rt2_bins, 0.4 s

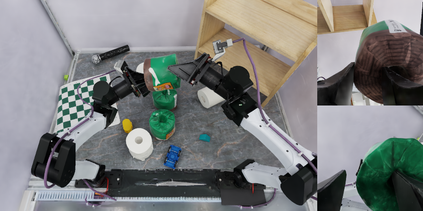R 278 -19 420, 57 80 20, 56 -20 -80, 71. L 298 54 328, 49 -85 20, -7 19 98, 37. Camera -161 11 951, 49 3 -87, 1 -100 -3

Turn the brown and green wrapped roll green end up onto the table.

0 128 128 128 128 128 128 55 128 128 128 128 128 128 255
